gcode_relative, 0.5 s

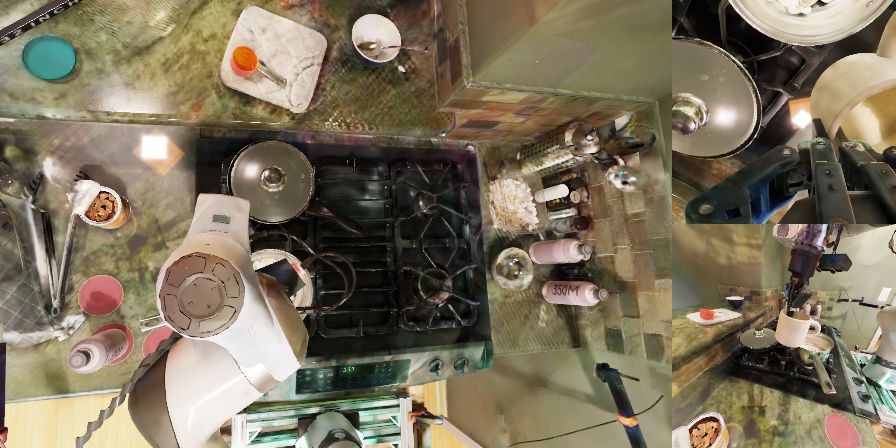R 489 265 267, 17 1 -98, -61 79 -10, 8. Camera 444 216 929, 13 -23 -96, -1 -97 23

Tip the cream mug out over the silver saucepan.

G91 G1 X-20.8 Y-35.6 Z18.4 A-15.0 B-12.5 C6.9 S0.2
